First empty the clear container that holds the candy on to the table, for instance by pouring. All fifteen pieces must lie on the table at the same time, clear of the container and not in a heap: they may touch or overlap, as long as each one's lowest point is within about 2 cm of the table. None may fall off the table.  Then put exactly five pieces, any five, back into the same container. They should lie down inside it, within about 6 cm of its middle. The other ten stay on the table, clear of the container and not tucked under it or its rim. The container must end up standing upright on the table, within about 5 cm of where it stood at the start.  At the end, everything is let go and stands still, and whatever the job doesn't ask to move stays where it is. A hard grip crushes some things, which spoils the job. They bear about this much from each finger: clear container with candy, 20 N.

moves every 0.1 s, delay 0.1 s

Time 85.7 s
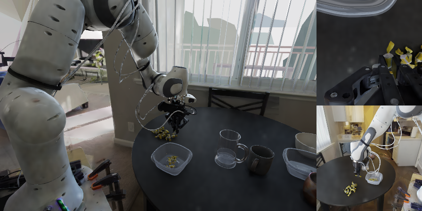C523 R523628446498600499416499554014e458486385

R482488450
R484488460
R483489460
R483490458
R482492453
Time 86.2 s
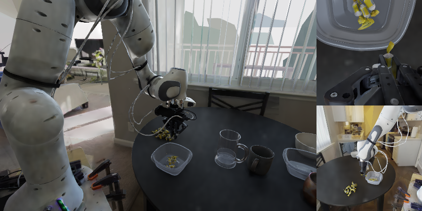C523 R519627432498600499416499554014e456480378

R486492462
R485492460
R485492459
R483493453
R487492462
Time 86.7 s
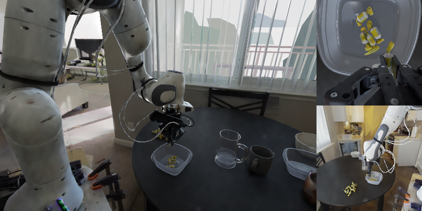C523 R514627418498600499416499554014e453476372

R489504468
R491517474
R493521480
R496529486
R499534494
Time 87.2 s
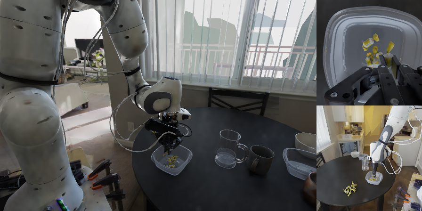C523 R510631406498600499416499554014e453475370

R502532499
R502528501
R504518502
R507509503
R507503504501501498520
